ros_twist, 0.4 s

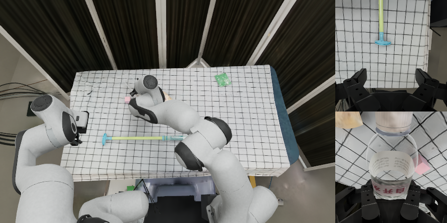R 654 258 96, 36 34 -87, -69 73 0, 49. L 318 471 261, 0 0 -100, -100 -4 0, 85. Camera 52 54 1166, 40 1 -92, 3 -100 0

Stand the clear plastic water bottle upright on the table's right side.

right_twist: {linear: {x: 0.000, y: 0.000, z: 0.039}, angular: {x: 0.00, y: 0.00, z: 0.00}}
right_gripper: {position: 0.009}
left_twist: {linear: {x: 0.000, y: 0.000, z: 0.000}, angular: {x: 0.00, y: 0.00, z: 0.00}}
left_gripper: {position: 0.085}
